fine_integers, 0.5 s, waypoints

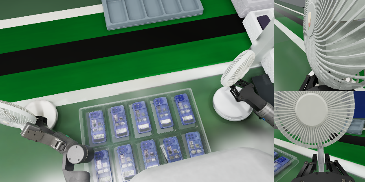R 413 -363 100, 82 57 6, 57 -82 -3, 19. L 403 421 101, 63 76 -16, 77 -61 17, 19. Camera 123 68 887, 38 -7 -92, -18 -98 0
41303,-36289,10006,-18169,-5394,-19062,1852,40336,42074,10060,-18210,-10468,-16833,1896

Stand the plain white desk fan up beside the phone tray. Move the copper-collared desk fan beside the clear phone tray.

41423,-36377,9838,-18152,-5343,-19150,0,40385,42126,9773,-18194,-10362,-16871,0
